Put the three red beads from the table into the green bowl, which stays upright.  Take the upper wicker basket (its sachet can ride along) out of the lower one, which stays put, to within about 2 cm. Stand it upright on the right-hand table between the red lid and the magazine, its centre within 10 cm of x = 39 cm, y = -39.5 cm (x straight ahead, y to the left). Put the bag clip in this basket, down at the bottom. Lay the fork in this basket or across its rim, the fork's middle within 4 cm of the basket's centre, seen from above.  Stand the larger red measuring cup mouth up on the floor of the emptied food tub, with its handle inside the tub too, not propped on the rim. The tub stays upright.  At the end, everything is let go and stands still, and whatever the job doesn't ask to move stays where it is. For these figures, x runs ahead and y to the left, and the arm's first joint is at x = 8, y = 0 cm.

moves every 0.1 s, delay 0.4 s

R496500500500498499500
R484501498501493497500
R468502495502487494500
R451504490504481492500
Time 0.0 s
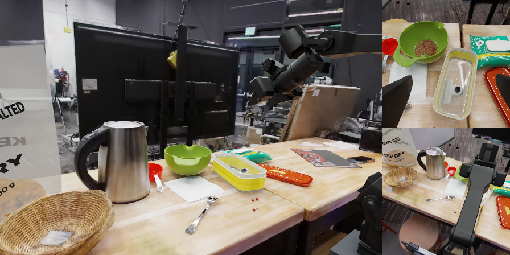C510 R557513431455564563582500558087

R436507482505475490500
R425511473506470488500
R416514462508466487500
R412520448510463486500
R411525433511460487500
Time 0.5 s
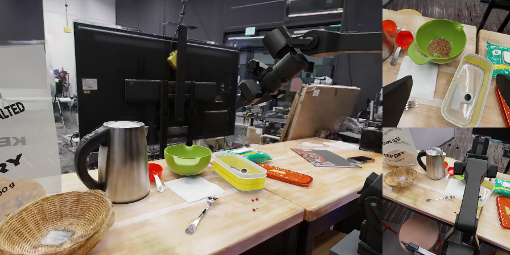C510 R542515428449566555567491574087

R415529420512460488500
R422534408513460489500
R433537400513460491500
R447539398513462492500
R461537401512466494500
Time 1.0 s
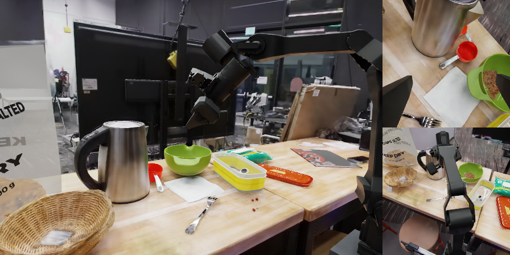C510 R499525403439574528506469595087

R473534408511470496500
R484529422508475497500
R491522443506481498500
R495513467504489499500
R498504486502496500500
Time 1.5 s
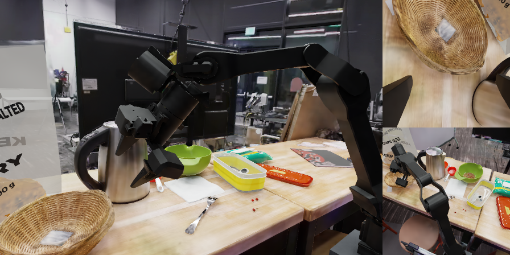C510 R471545354440580502442455568087

R499500498
R500498500
hold
hold
hold
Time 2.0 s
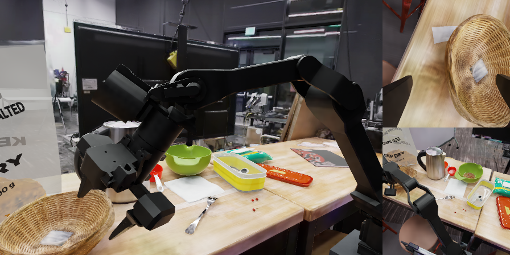C510 R468553334443582495427452549087

hold
R496504499499500500474
R492509498499500501474
R491512498499501501488
R491513498499501500509
R491512498
R492510498
R492510498499501501474
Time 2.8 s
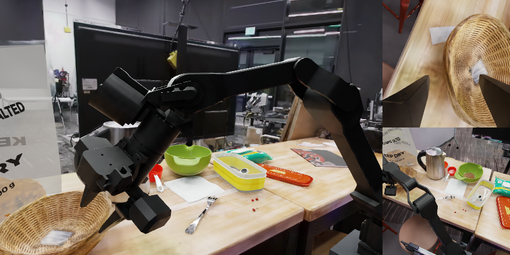C510 R466555334442582495428452550058

R491511497499501501474
R490511497499500501488
R491512498499500501509
R491512499
R492510498499501501500
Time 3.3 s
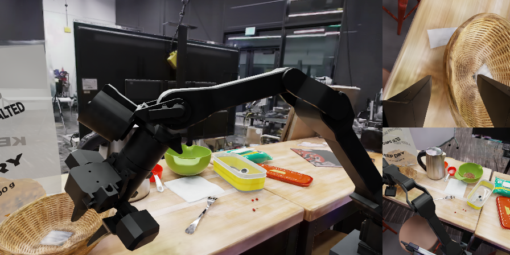C510 R462561334442581495429452552036

R494508499
R496504499
R498502500500500500467
R500500499500500500467
R500500499500500500482
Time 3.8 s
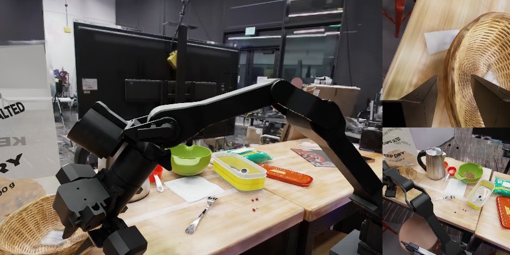C510 R458567333441580495430452553033

hold
hold
hold
hold
R505480501
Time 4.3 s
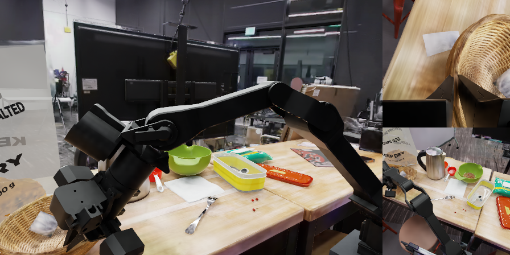C510 R457567333441580495430452553003

R510459502
R514447505
R517447507500501501498
R525459519500505500498
R531466527500508499498
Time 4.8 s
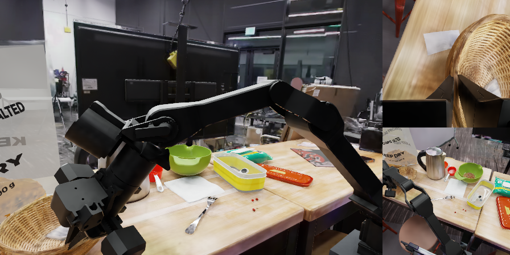C510 R458564333442581495430453553003

R533470531500509500498
R533471531500509500498
R534470531500509500498
R534470532500510500498
R534471532500510500498
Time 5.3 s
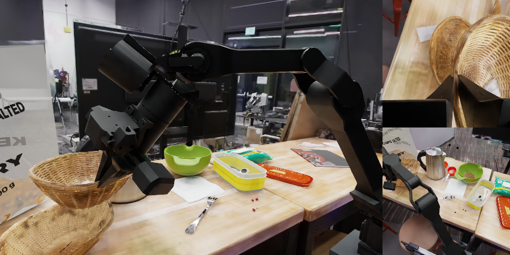C510 R469541341441581499434453558003

R534471531500509500498
R534471531500509501498
R534471531500509501498
R521482518500505500498
R507493505
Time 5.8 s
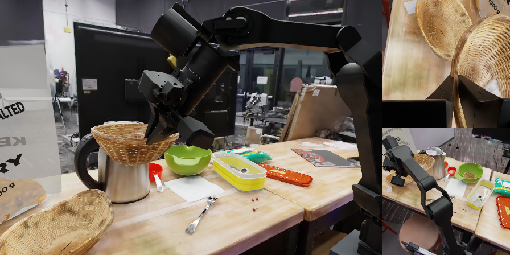C510 R486526356442581508444453568003

hold
hold
hold
hold
hold
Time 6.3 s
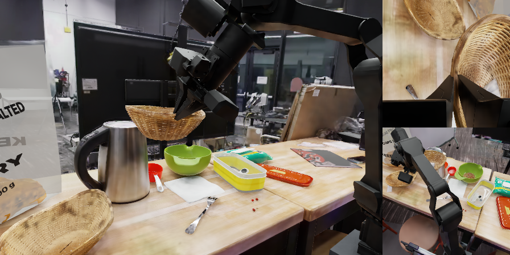C510 R496517365443581514451453573003

R499501504500501500498
R499503515500504500498
R498507531500509500498
R499513546500513500498
R502516561500517500498
R508519574499521500498
R515522584499524500498
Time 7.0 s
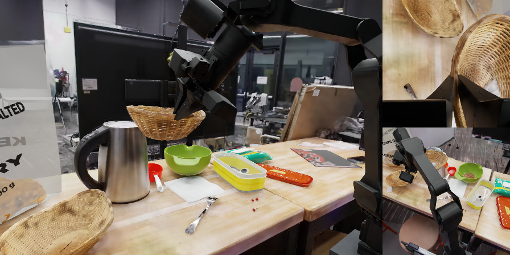C510 R496518369443581516454453575003

R525525591500527500498
R536528596500529500498
R550528599500530500498
R563530598500531500498
R575531593500532499498
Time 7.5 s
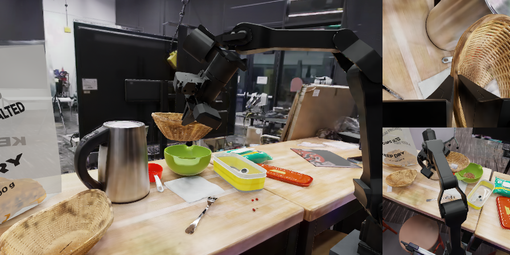C510 R501527404452581534482453587003

R586531585500533500498
R597531576500533500498
R602531562500532500498
R605530550500531500498
R604528537500530500498
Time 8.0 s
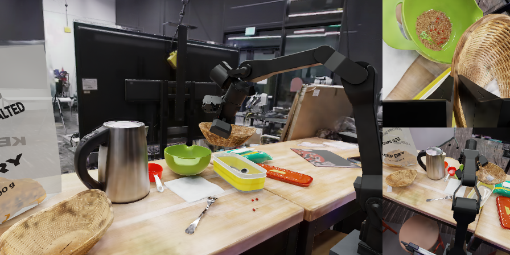C510 R531541451477581554530453583003

R601527525500528500498
R594523515500525501498
R583521506500522501498
R571517500500519500498
R557515496500515500498
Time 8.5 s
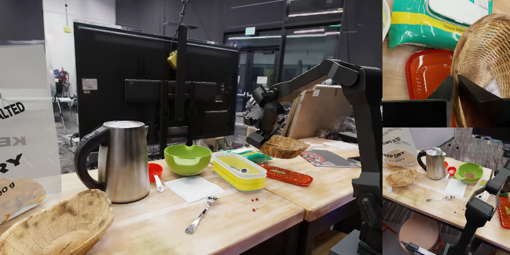C510 R582556477509581559569453555003

R542511496500511500498
R524507496500507500498
R509503498
hold
hold
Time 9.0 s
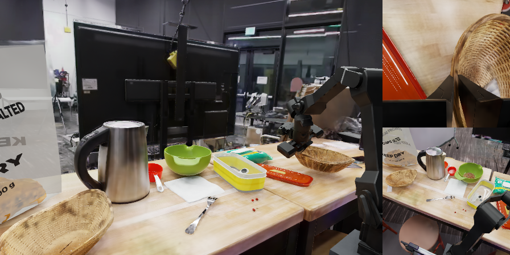C510 R619565478527581552583453529003

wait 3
R500505500
R500513500
R500512500
R500508500
R501505500
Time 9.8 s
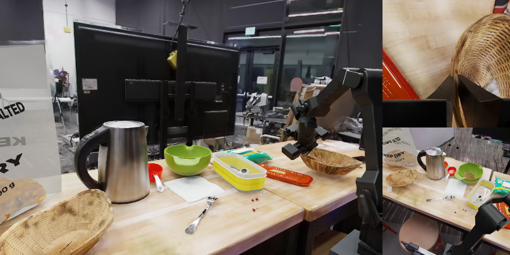C510 R623567478530580551584453525003

R500503500500499500532
R500502500499499500532
R500501499499500500525
hold
hold
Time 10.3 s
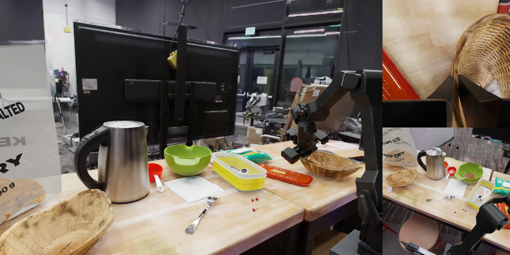C510 R623570478530580552584453525003

hold
hold
hold
R494481490
R488462478499499500500
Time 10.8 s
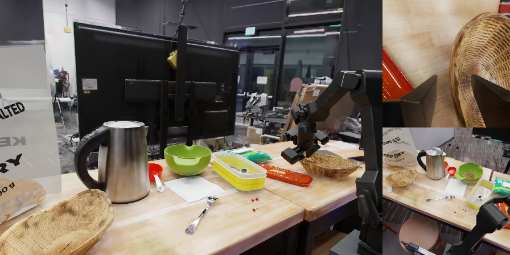C510 R623571478530580551584453525035

R490447482497492499520
R496444491494485498520
R501465497496489498509
R500488499499496499500
hold
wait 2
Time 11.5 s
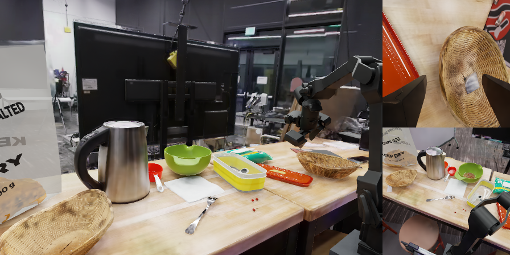C510 R619552472525582551581453535057

hold
R497501500499498500500
R486504499496492499500
R470507499492483497500
R456513497488475496500
R446515494485468496500
R439516489484463495500
R434516482483459495500
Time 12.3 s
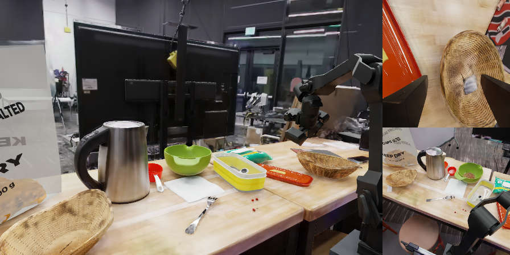C510 R616550472522584549576454546055

R433516476483458495500
R435515471483458496500
R439514467484458497500
R446511466485461498500
R453508466487465499500
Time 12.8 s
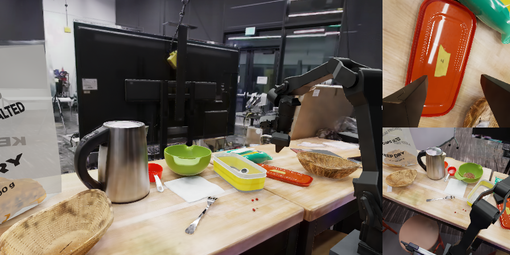C510 R587557466502595531530469590055

R462506471490472500500
R474505477492479500500
R485503487495487500500
R494501494498495500500
hold
